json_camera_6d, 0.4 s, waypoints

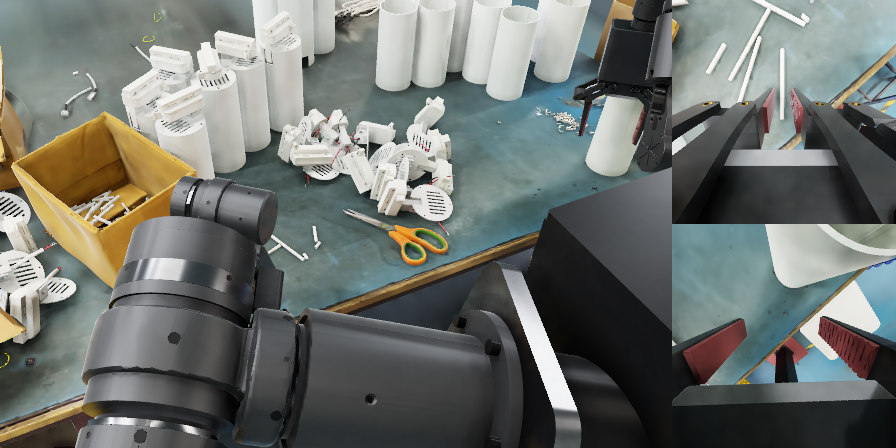R 503 -160 1175, 1 74 67, 95 21 -25, 86. L -119 115 1024, 12 39 91, 95 21 -21, 20. Camera 817, 0 -72 -69
{"right": {"position": [0.503, -0.160, 1.175], "rotation": [0.323, -0.635, 0.702, 0.946, 0.206, -0.249], "gripper": 0.086}, "left": {"position": [-0.119, 0.115, 1.024], "rotation": [0.276, -0.897, 0.345, 0.954, 0.212, -0.212], "gripper": 0.020}}

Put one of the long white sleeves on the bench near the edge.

{"right": {"position": [0.503, -0.160, 1.175], "rotation": [0.323, -0.636, 0.701, 0.946, 0.206, -0.249], "gripper": 0.086}, "left": {"position": [-0.119, 0.118, 1.029], "rotation": [0.277, -0.897, 0.345, 0.954, 0.213, -0.212], "gripper": 0.022}}
